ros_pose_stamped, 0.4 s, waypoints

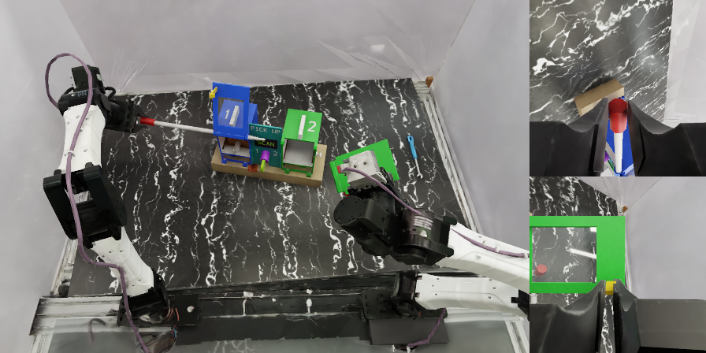R 205 -227 302, 97 -21 -16, -7 -79 62, 9. L 464 364 200, 56 -4 -83, 81 -19 55, 18. Camera -184 18 967, 51 1 -86, -2 -100 -3
right_pose: {position: {x: 0.2049, y: -0.2274, z: 0.3021}, orientation: {x: 0.740, y: 0.174, z: 0.587, w: 0.277}}
right_gripper: {position: 0.0089}
left_pose: {position: {x: 0.4643, y: 0.3639, z: 0.1997}, orientation: {x: 0.740, y: 0.605, z: 0.213, w: 0.200}}
left_gripper: {position: 0.0177}

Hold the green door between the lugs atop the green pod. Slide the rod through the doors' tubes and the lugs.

right_pose: {position: {x: 0.2253, y: -0.1829, z: 0.3456}, orientation: {x: 0.654, y: 0.330, z: 0.613, w: 0.297}}
right_gripper: {position: 0.0000}
left_pose: {position: {x: 0.4575, y: 0.3382, z: 0.1979}, orientation: {x: 0.748, y: 0.598, z: 0.181, w: 0.225}}
left_gripper: {position: 0.0042}
